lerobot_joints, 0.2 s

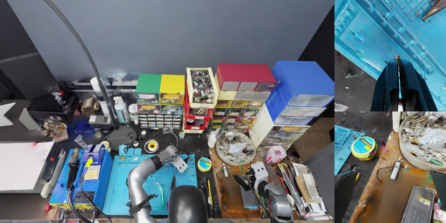R joints 12 -75 -73 -21 75 82 35, 228 -273 163, 73 35 -58, 38 -92 -7, 82. L joints -114 40 -101 14 -18 11 -69, 330 45 37, 11 -1 -99, -72 69 -9, 2. Camera -74 66 935, 65 0 -76, 1 -100 0
{"right_j1.pos": 12.2, "right_j2.pos": -74.8, "right_j3.pos": -72.9, "right_j4.pos": -20.6, "right_j5.pos": 74.6, "right_j6.pos": 81.7, "right_j7.pos": 35.3, "right_grip.pos": 100, "left_j1.pos": -114.4, "left_j2.pos": 40.4, "left_j3.pos": -101.1, "left_j4.pos": 14.0, "left_j5.pos": -18.4, "left_j6.pos": 11.0, "left_j7.pos": -68.7, "left_grip.pos": 3}

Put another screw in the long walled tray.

{"right_j1.pos": 12.2, "right_j2.pos": -74.8, "right_j3.pos": -72.9, "right_j4.pos": -20.6, "right_j5.pos": 74.6, "right_j6.pos": 81.7, "right_j7.pos": 35.3, "right_grip.pos": 100, "left_j1.pos": -110.6, "left_j2.pos": 32.2, "left_j3.pos": -100.9, "left_j4.pos": 31.5, "left_j5.pos": -15.0, "left_j6.pos": -0.9, "left_j7.pos": -67.9, "left_grip.pos": 0}
